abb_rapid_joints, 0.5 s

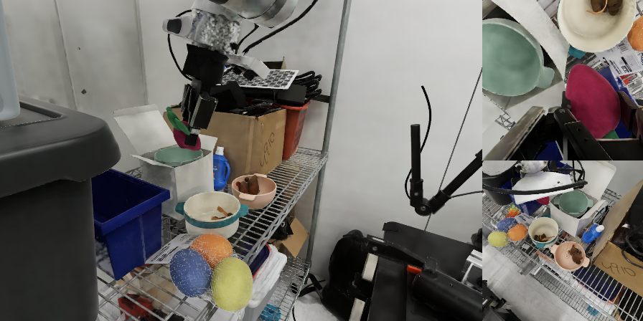R joints -19 33 16 -99 5 140 -67, 715 -26 218, 19 18 -97, -83 56 -5, 50. Camera 347 328 365, 52 -77 -37, -82 -57 3
MoveAbsJ [-19.4,33.0,16.5,-98.5,4.5,140.3,-66.7], vmax, fine, tool0;
g_MoveTo 49.8;

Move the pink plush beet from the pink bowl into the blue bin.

MoveAbsJ [-19.3,39.6,21.4,-89.4,4.1,135.3,-78.9], vmax, fine, tool0;
g_MoveTo 9.9;
